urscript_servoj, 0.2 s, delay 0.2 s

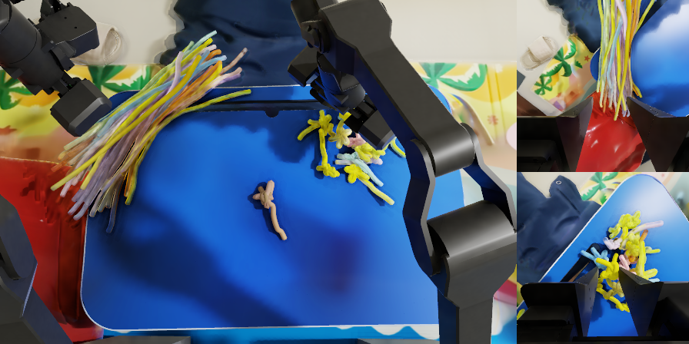R joints 20 132 113 -72 12 66, 426 -116 41, 4 -21 -98, -72 -68 12, 26. L joints 9 123 119 -86 3 53, 408 286 136, 1 -5 -100, -69 -72 2, 50. Camera 130 9 708, 28 2 -96, 1 -100 -2
servoj([0.3457, 2.3071, 1.9645, -1.2620, 0.2149, 1.1556]) # right
rq_move(177) # right
servoj([0.1537, 2.1454, 2.0842, -1.5057, 0.0499, 0.9204]) # left
rq_move(107) # left

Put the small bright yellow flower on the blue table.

servoj([0.3646, 2.3268, 2.0705, -1.3634, 0.2138, 1.1796]) # right
rq_move(202) # right
rq_move(102) # left
